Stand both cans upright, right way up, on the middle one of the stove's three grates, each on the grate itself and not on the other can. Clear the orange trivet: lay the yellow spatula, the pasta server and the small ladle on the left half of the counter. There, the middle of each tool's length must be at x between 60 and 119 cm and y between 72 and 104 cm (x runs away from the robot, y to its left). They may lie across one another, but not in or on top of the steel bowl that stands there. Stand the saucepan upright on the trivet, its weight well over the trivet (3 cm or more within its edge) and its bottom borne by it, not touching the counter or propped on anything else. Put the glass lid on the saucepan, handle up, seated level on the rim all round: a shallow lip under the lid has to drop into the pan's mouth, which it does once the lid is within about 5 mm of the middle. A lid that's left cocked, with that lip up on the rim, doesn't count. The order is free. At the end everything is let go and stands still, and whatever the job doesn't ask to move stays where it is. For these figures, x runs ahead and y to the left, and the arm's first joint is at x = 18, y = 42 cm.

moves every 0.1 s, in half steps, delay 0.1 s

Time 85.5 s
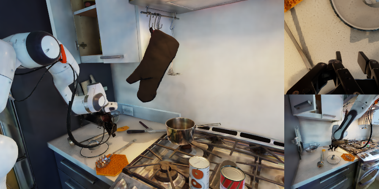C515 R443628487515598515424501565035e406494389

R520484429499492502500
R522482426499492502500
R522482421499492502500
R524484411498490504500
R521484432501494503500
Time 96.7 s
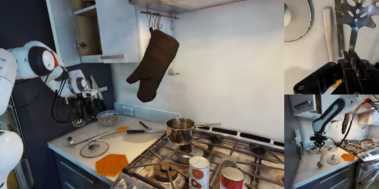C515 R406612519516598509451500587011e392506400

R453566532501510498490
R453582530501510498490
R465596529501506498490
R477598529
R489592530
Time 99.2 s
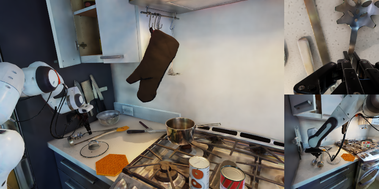C515 R397639523518598508457501590011e387524410

hold
R497502496
R498502495
R498502495
R498502495
R498502495
R498502495
R498502495
R498502495
R498502495
R500502496
R500502496
R500502496
R500502496
R500502496
R500502496
R500502496500500500518
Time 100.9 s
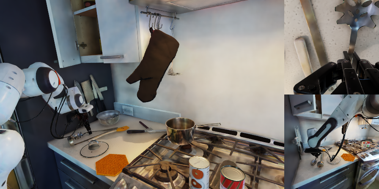C515 R396639524518598508457500590011e387525410

R500502496500500500518
R500502496500500500518
R501494503502498501509
R503486508
R502484510
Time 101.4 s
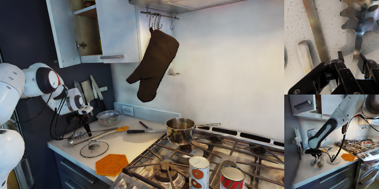C515 R396641522518598507457502590029e387525410

R503486508
R502486505
R501490503
R500494500
hold
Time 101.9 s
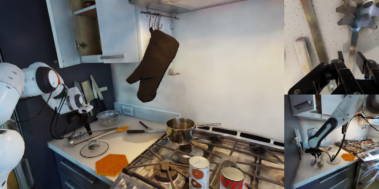C515 R396639524518598509457500590029e387524410

R496478496
R491454491
R515436470501488498515
R538424441502476496515
R561438423504468496513
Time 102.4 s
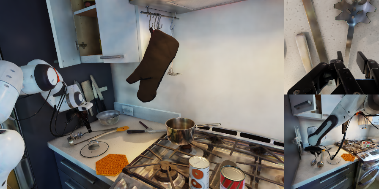C515 R397632523518598511454498589041e388518407

R575454412505464494500
R580470408505464494500
R555484425503472495500
R549486428504472496500
R547482432504468496500
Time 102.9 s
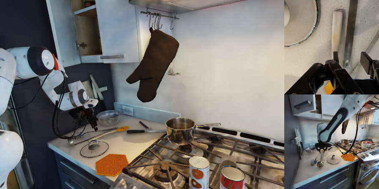C515 R410626513518597518440496580044e393505399

R555480429507464495500
R542482443504472496500
R545480442504472496500
R547478443506468496500
R554476437507464495500
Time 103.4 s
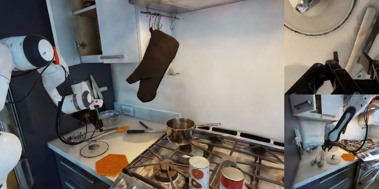C515 R421624503516596524427495568044e398497392

R543480450506472496500
R547478447504472496500
R547478447506468496500
R555476443507464495500
R543480454506472496500
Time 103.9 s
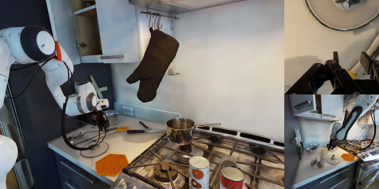C515 R433621492513594532415494552044e406491384

R547478452506472496500
R546476454508470497500
R553474448509466496500
R545478460506474496500
R550478458506474496500
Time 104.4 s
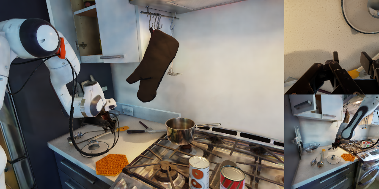C515 R442619483509593537408494538044e414487377

R551476461509470496500
R560474456511466496500
R550478467509474496500
R558478469509474496500
R560476474511472496500
